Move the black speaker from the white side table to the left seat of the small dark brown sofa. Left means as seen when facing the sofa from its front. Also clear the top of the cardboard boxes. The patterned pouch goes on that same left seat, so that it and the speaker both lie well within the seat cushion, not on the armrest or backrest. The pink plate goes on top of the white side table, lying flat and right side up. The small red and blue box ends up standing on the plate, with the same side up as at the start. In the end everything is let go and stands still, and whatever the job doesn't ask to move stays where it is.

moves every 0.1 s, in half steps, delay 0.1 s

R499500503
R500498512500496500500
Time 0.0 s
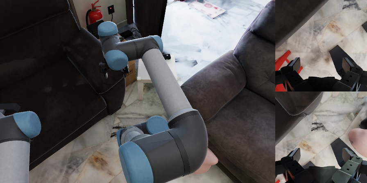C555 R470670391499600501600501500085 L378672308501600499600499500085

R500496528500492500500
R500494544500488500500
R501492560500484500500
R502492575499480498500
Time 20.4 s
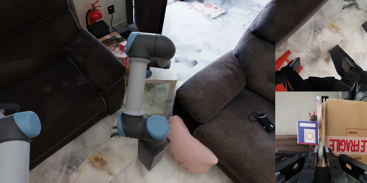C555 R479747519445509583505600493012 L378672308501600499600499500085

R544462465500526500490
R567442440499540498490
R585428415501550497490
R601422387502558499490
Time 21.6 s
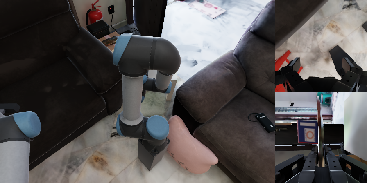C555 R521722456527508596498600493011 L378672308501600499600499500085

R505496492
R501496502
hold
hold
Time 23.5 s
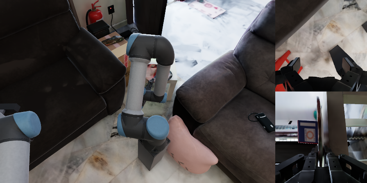C555 R533766464544507589497600494012 L378672308501600499600499500085

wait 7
R494506494
R489510490
R492512491
R497510495
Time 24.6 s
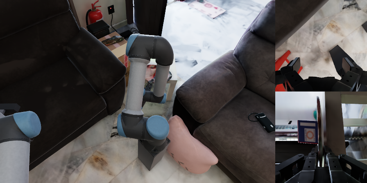C555 R531767463544507589497600494012 L378672308501600499600499500085

R501506497500500500540
R499504498500500500540
R499500498500500500540
R498500497500500500540
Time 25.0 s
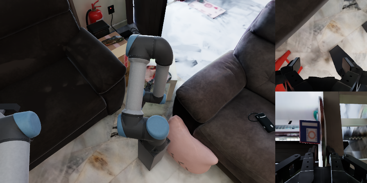C555 R531768462544507589497600494035 L378672308501600499600499500085

R496492489495500503540
R492484482490500506539
R489476477486500508527
R490476478485500506514
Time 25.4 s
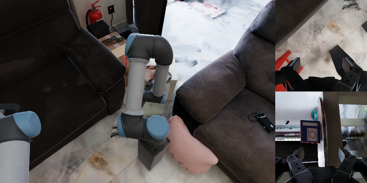C555 R530766460544512589494599489083 L378672308501600499600499500085

R490474478485500506500
R492478482487500505500
R494474490491500505500
R499470498493500504500
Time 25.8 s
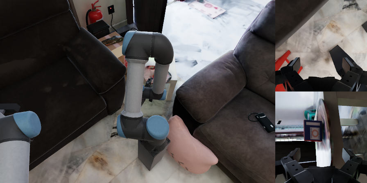C555 R528763457543521588491598481085 L378672308501600499600499500085

R501464502493500504500
R501464502493500504500
R502476499
R507486512
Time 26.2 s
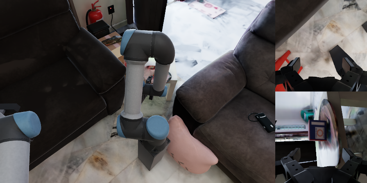C555 R528757457543526587489597477085 L378672308501600499600499500085

R513496522
R516496530
R517498529
R517498529
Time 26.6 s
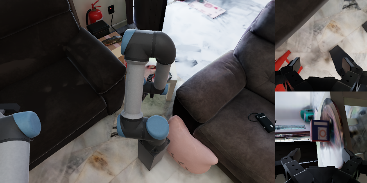C555 R530757461543525587489597477085 L378672308501600499600499500085

R517500529
R516500530
R514502524
R514502524
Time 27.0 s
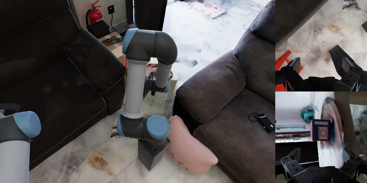C555 R533756467543525587489597477085 L378672308501600499600499500085

R514502524
R517502529
R517502529
R517502529
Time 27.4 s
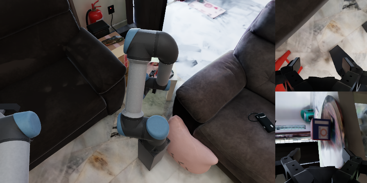C555 R536756471543525587489597477085 L378672308501600499600499500085

R515502526
R514502524
R512502521
R510502517
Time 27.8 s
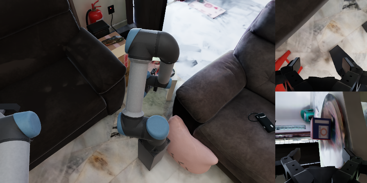C555 R538756476543525587489597477085 L378672308501600499600499500085

R504490502
R499480491502502499500
R495470484505502497500
R495470484508500498500
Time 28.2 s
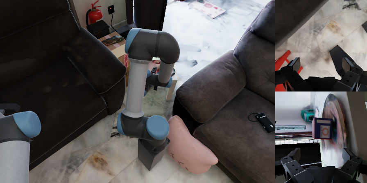C555 R538754476544524587489597478085 L378672308501600499600499500085

R494468485506500499500
R495474487
R496482493
R500494496
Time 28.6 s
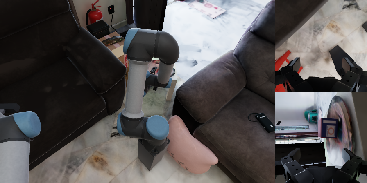C555 R537750474544521587490598481085 L378672308501600499600499500085

R500496500
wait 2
R499492503503498501500
R493474511505492504500
R485450523506486510500
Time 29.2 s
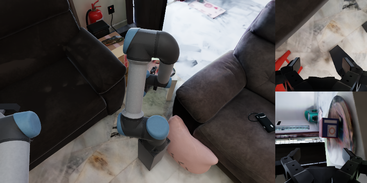C555 R536748474542521588490598482085 L378672308501600499600499500085

R476420530508478518500
R468398533509472523500
R459376529512466528500
R452362517511462531500
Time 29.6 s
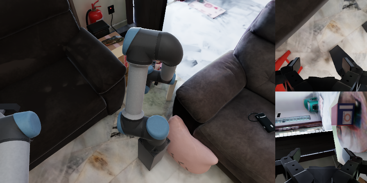C555 R531732480524520595480597484085 L378672308501600499600499500085

R444350500510460533500
R436346482508458533500
R431348466508458533500
R429356451507460531500
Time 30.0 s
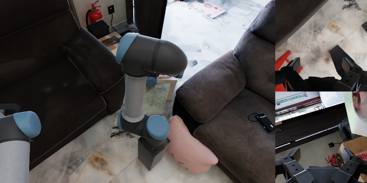C555 R519706478495517598464592482085 L378672308501600499600499500085

R431366441505462527500
R435384436503466524500
R442404441502472520500
R454428450502480515500
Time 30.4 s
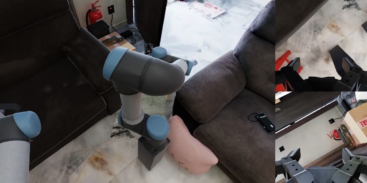C555 R507684467471512595455586475085 L378672308501600499600499500085

R472456468501488509500
R488480484500494504500
R500496496
hold
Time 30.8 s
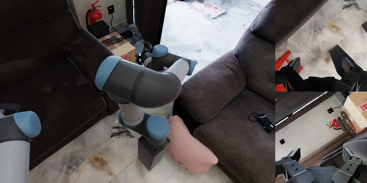C555 R503678463465511593453584473085 L378672308501600499600499500085

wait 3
R497496502
R489488509502494503500
R479476519504488507500
R468466528506478510500
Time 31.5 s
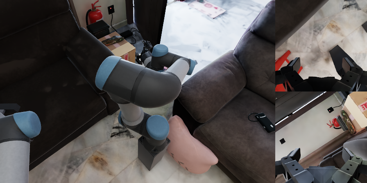C555 R502677464462509592452583473085 L378672308501600499600499500085

R454456536510472513500
R443448541511464514500
R430444543509458516500
R422444541506450515500
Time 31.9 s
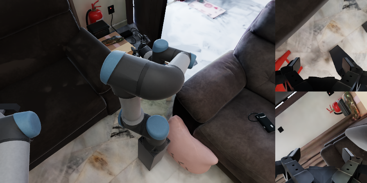C555 R493668471444500583451581468085 L378672308501600499600499500085

R414450539504444514500
R408458533502440511500
R405470528499436505500
R405486521495432499500
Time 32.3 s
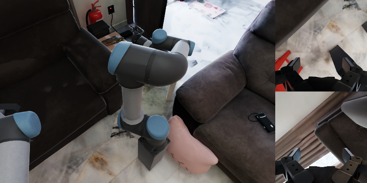C555 R477660477418494558460579452085 L378672308501600499600499500085

R410506516490428492500
R415528513487428482500
R423552515487432473500
R433574521485438462500
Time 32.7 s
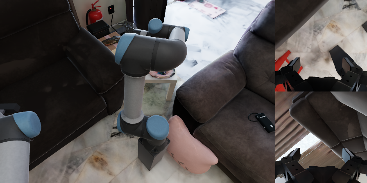C555 R462663479402505517493577436085 L378672308501600499600499500085

R444594531484444454500
R457608541485450446500
R465622555488460440500
R475630573493470432500
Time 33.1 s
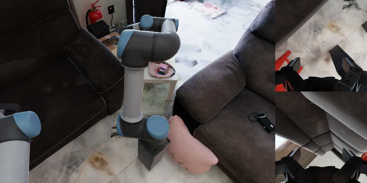C555 R453681486408536483537565434085 L378672308501600499600499500085

R482636587498480429500
R487634605504490428500
R489628616508500430500
R489616627514510434500
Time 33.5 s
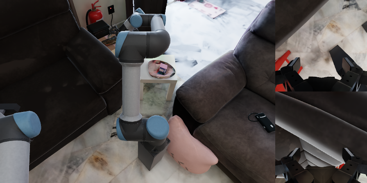C555 R451704504434572478567542439085 L378672308501600499600499500085

R488604633519518438500
R487588635524524442500
R483572633528528449500
R481556625530530457500
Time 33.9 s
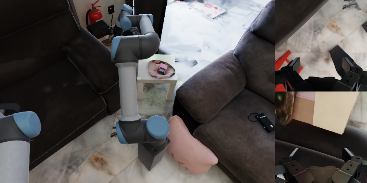C555 R450720528464593496571525434085 L378672308501600499600499500085

R477544615532532463500
R476532605533532469500
R474522590530532476500
R476514574529528483500
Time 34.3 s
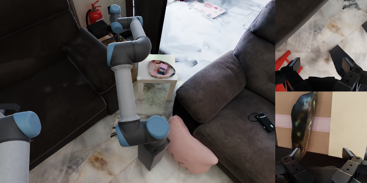C555 R446726547486597521562525426085 L378672308501600499600499500085

R477510560525526488500
R481508546522520490500
R483504533515516494500
R489504520510508497500
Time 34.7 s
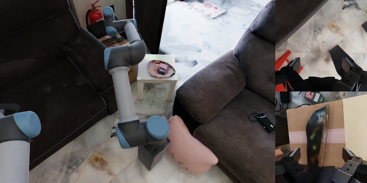C555 R443726557497593536553532421085 L378672308501600499600499500085

R493504509
R496506500
R496508498
R495506499
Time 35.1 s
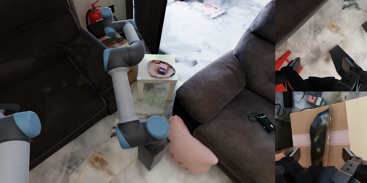C555 R443726558498593537552533421085 L378672308501600499600499500085

R496502500
R497502499
hold
hold
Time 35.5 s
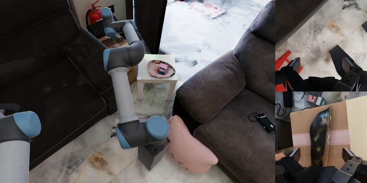C555 R443726558498593537552533421085 L378672308501600499600499500085

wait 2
R496522514
R492568537501504502500
R489610553504508502500
R491606545504508502500
R497560523
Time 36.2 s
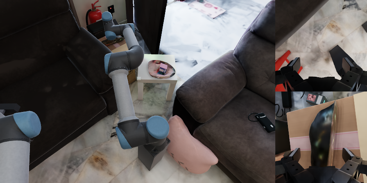C555 R441741565498592539549535420085 L378672308501600499600499500085

R500518507
hold
hold
hold
R500500500500500500460
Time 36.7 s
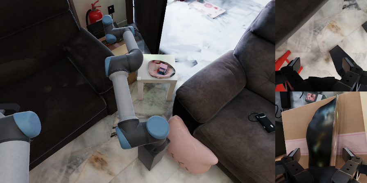C555 R441744566498592539549535420085 L378672308501600499600499500085

R500500500500500500460
R500500500500500500460
R500500500500500500460
R500500500500500500460
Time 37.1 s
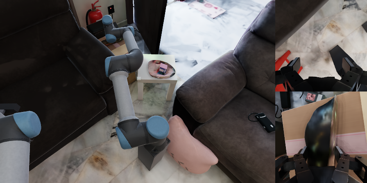C555 R441744566498592539549535420053 L378672308501600499600499500085

R500500500500500500460
R500500500500500500460
R513492502500502500460
R549468508
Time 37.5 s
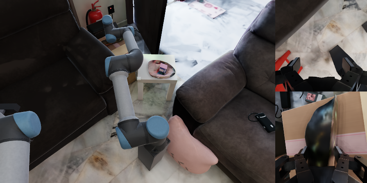C555 R441744566498592539548535420052 L378672308501600499600499500085

R601432515500506500490
R657392514500508500490
R701362502500510500490
R735342482500510500490
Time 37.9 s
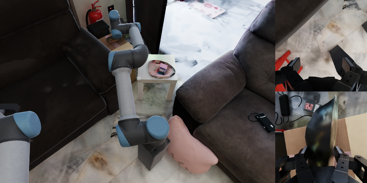C555 R465730567500592538545534417052 L378672308501600499600499500085

R757328456502512499490
R670382462503508501490
R670384442503508501490
R684380415503508501490
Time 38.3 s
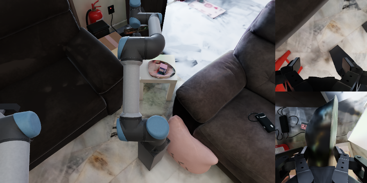C555 R499708561502592538540534415052 L378672308501600499600499500085

R664396420502508499490
R651404406502508499490
R649408387503510501490
R688388338503512501490
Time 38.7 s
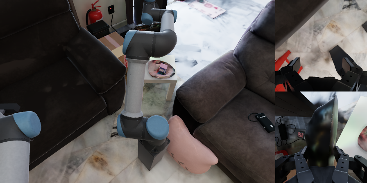C555 R532690542504593538535534413052 L378672308501600499600499500085

R652404344504512500490
R614428363502508499490
R580450392502506499490
R547468430
